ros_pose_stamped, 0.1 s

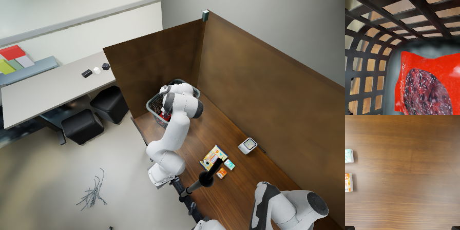R 333 -246 348, 1 -1 -100, 2 -100 1, 78. L 249 654 122, -60 -16 -78, 73 30 -62, 78. Camera -80 52 1201, 29 43 -85, 83 -56 0
right_pose: {position: {x: 0.3327, y: -0.2461, z: 0.3477}, orientation: {x: 1.000, y: 0.010, z: 0.003, w: 0.004}}
right_gripper: {position: 0.0780}
left_pose: {position: {x: 0.2491, y: 0.6538, z: 0.1221}, orientation: {x: -0.536, y: -0.778, z: 0.248, w: 0.215}}
left_gripper: {position: 0.0779}

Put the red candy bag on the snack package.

left_pose: {position: {x: 0.2299, y: 0.6423, z: 0.1337}, orientation: {x: -0.534, y: -0.775, z: 0.245, w: 0.233}}
left_gripper: {position: 0.0780}
